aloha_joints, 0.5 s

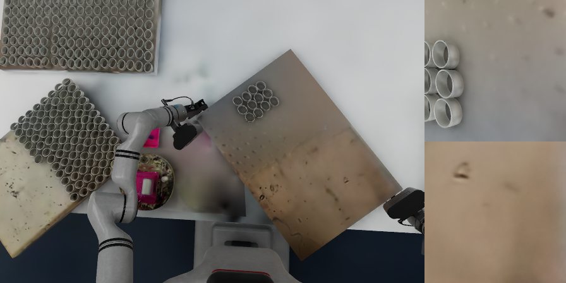R joints -17 88 -75 -96 -128 -81 121, 194 -479 24, 22 -3 -98, 62 -77 16, 0. L joints -49 -104 86 39 120 65 -35, 485 136 32, 29 -43 -85, -46 72 -52, 0. Camera 317 4 994, 5 11 -99, 2 -99 -11
[-0.860, -1.822, 1.505, 0.684, 2.101, 1.133, -0.612, 0.00, -0.288, 1.544, -1.309, -1.683, -2.243, -1.413, 2.116, 0.00]

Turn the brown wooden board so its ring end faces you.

[-0.932, -1.813, 1.588, 0.768, 2.225, 1.409, -1.086, 0.00, -0.074, 1.474, -1.329, -1.431, -2.186, -1.381, 1.923, 0.00]
